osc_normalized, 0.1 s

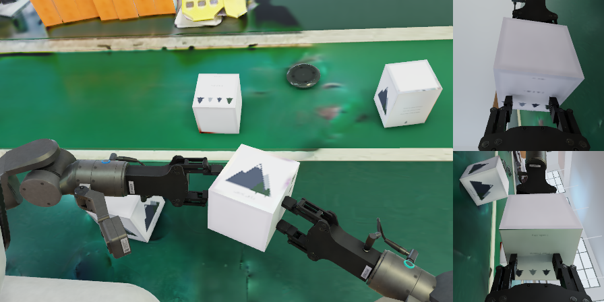R 285 -218 182, 53 85 -1, 18 -10 98, 49. L 331 -103 193, 9 -98 -15, -24 12 -96, 50. Camera 7 -198 703, 60 13 -79, 10 -99 -8

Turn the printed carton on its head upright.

[-0.024, 0.013, 0.001, -0.026, -0.091, 0.036, -0.35, -0.023, 0.015, 0.002, -0.033, -0.082, -0.064, -0.36]
